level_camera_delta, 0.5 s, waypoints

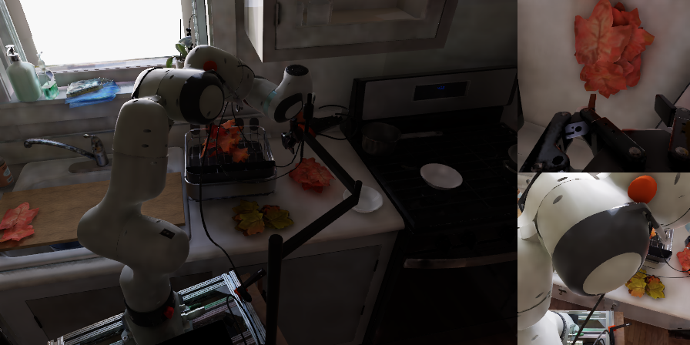R 161 784 1154, 14 96 23, -90 22 -39, 75. Camera 936, 0 61 79, 100 -1 0

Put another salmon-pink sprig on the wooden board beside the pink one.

R541546551502504503499
